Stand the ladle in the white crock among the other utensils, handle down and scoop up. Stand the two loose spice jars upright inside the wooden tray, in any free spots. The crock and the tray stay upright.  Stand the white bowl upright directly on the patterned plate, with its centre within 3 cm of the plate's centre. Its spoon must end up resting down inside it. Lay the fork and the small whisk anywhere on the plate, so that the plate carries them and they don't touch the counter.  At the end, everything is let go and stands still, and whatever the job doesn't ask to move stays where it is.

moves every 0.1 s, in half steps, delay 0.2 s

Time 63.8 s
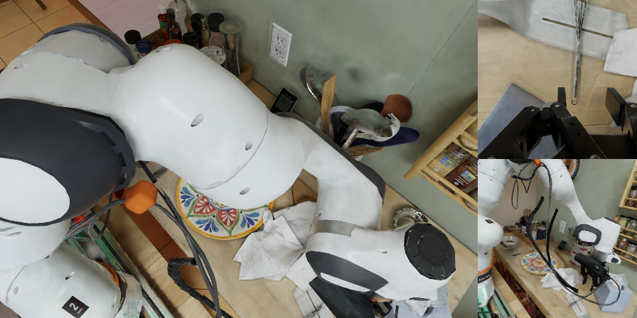C562 R561688273500600500440500580036e463559295

R498520498
R498522498
R500522498
R500520500
R502522500
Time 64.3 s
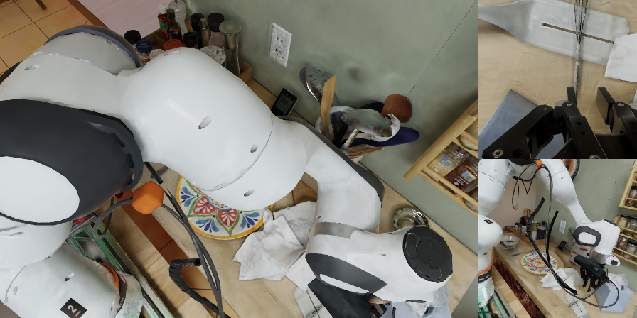C562 R560691272498600499441499580028e464560295

R502524500
R502522500502498494500
R502524498502496494500
R502524498502496494500
R500524498502496494500
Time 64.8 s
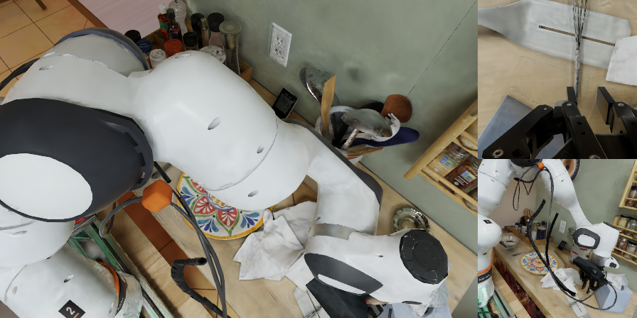C562 R559693272497600499441499581028e465561296

R500524496504498494500
R500526496504498494500
R500524496504496496500
R498524496502496496500
R500524498502496494500
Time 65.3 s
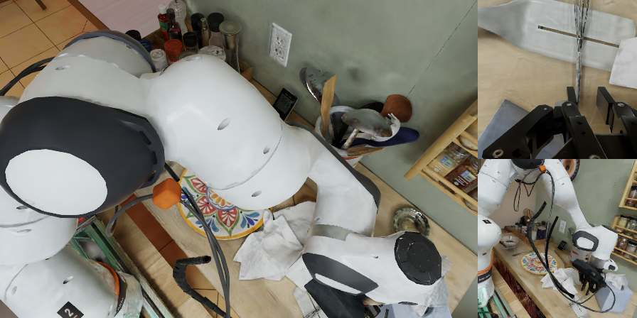C562 R559696272497600499442499581028e467563297

R502522498502496494500
R502524498502496494500
R502524498502498494500
R502522496504498494500
R502522496504496494500
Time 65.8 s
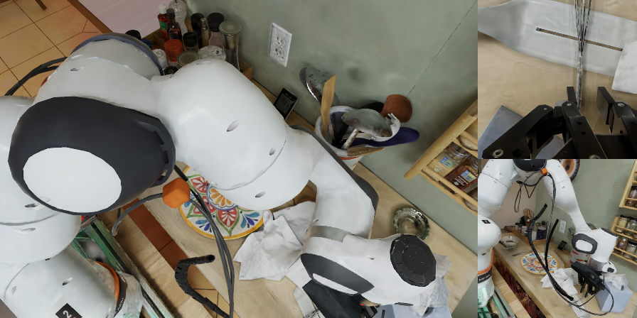C562 R559700272497600499441499581028e469564298

R502522496502496494500
R504520498502496494500
R504522498502496494500
R504524498502496494500
R504520496502496494500
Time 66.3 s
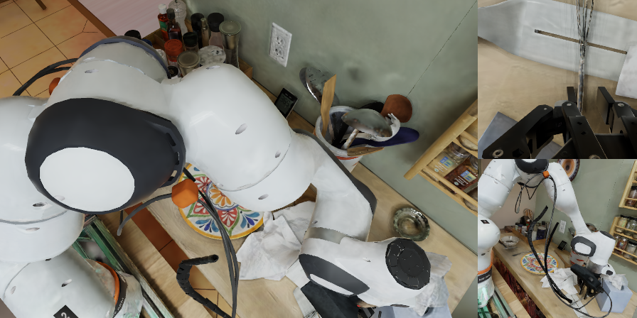C562 R558703272497600499441499581028e471566299

R506520496502498494500
R506518496502498494500
R508518498502496494500
R508518498502496494500
R500500500500500500500
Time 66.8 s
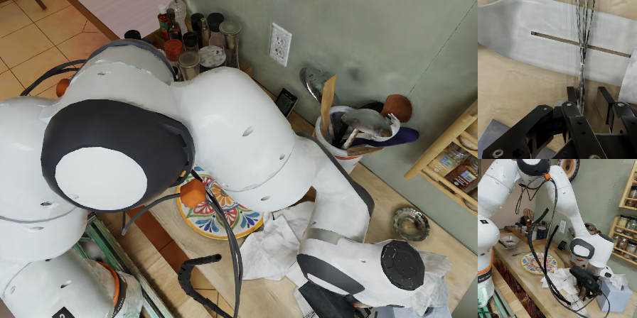C562 R558706272497600499442499581028e472567300

hold
hold
hold
R500502500500500500472
R500500500500500500472
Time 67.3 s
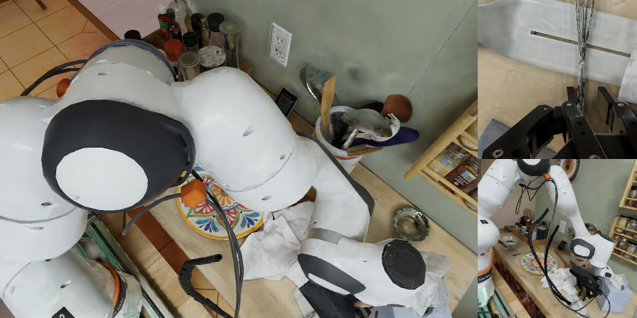C562 R558706272496600499442499581028e472567299

R500500500500500500476
R500500500500500500486
R500500500500500500494
R500500500500500500494
R500500500500500500495
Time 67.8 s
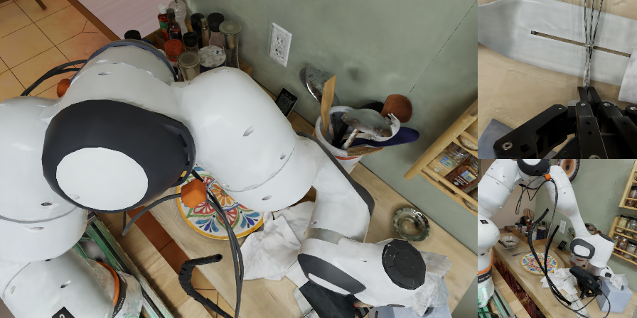C562 R558706272496600499442499581006e472567299

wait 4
R500490500
R500478500
R500446500
R498414500
R491388513
R481372525506500498494
R455390553508502498494
R428414574510502499494
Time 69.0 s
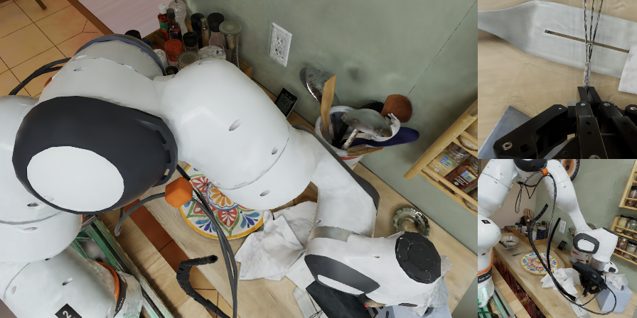C562 R560694270496600495441502581006e466562296

R398448600510502501495
R379472619512500501494
R369486630512500501495
R369490634516500499495
R373494635516500497495
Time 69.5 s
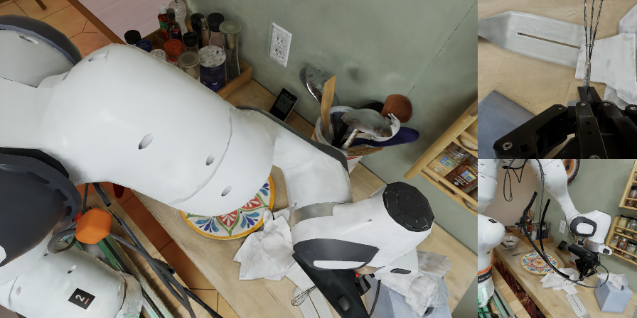C562 R548683284496600492442504581006e452552282

R377494635518500497494
R383502629516500497494
R387510621512498495494
R394522608510498495494
R398532602508500498495
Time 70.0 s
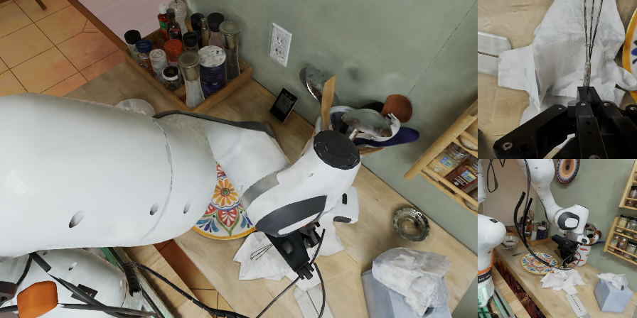C562 R528683307495600496442500581006e444549267

R411538587506500498495
R422540575
R443544555
R458548538
R475554523
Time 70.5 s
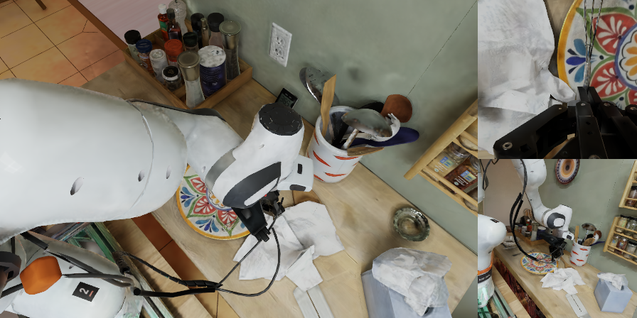C562 R513689322497600498441500581006e443549268

R485556513
R490550509
R494544504
R496536502
R496530502
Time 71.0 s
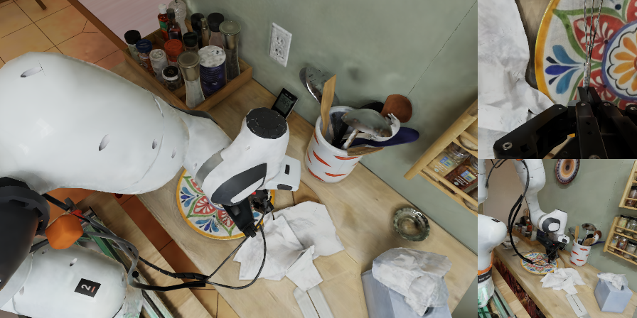C562 R511696325497600498443499582006e444549275

R496524502
R496520502
R496514502
R496510502
R496506504
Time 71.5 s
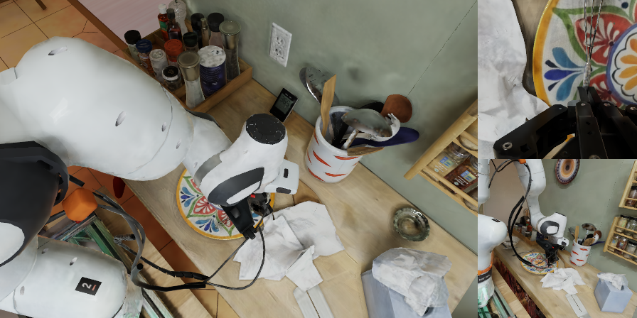C562 R510700324497600498443500582006e446550281

R496506504
R496504504
R494504502
R494504500
R494504500
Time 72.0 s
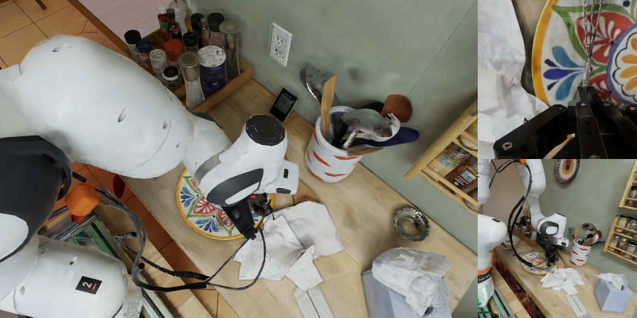C562 R511701325497600499442499582006e446550282

R496502500
hold
hold
hold
R502498500500500500519
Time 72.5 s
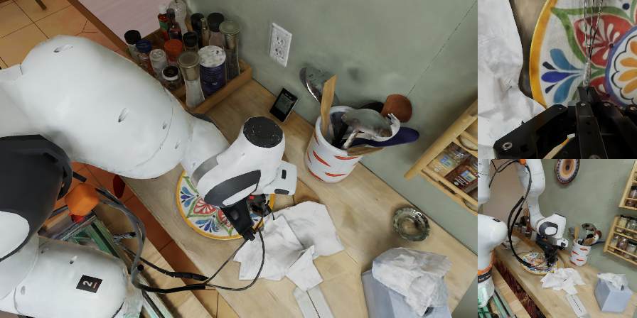C562 R510701325497600499442499581006e446550283

R502498500500500500519
R502498500500500500517
R500498500500500500507
hold
hold
